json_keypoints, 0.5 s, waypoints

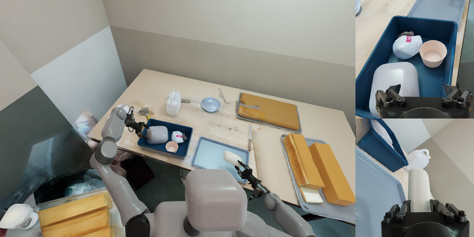R 396 -376 157, 88 45 -14, 35 -44 82, 38. L 624 270 197, 3 -60 -80, -100 2 -5, 89. Camera -73 71 1213, 64 -3 -77, -2 -100 2
{"right": {"points": [289.6, -429.9, 173.7, 385.4, -363.6, 132.8, 405.9, -389.1, 180.6]}, "left": {"points": [620.6, 341.9, 292.6, 569.1, 270.6, 194.3, 678.4, 268.5, 199.5]}}

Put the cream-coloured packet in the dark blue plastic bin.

{"right": {"points": [412.8, -291.1, 222.7, 488.0, -204.7, 185.6, 501.5, -213.5, 198.0]}, "left": {"points": [620.7, 341.7, 292.7, 569.2, 270.5, 194.3, 678.5, 268.3, 199.5]}}
